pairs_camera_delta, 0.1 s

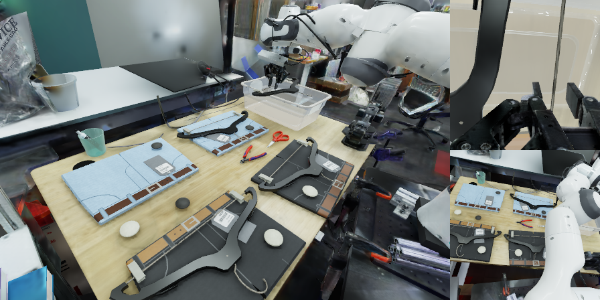R 245 -328 1108, -5 72 69, -73 -50 47, 33. Camera 481, 7 -83 -56

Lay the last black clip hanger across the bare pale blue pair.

position x=+0 y=+0 z=+0 rotation rx=-0.1 ry=+0.0 rz=+0.1 grip=-4
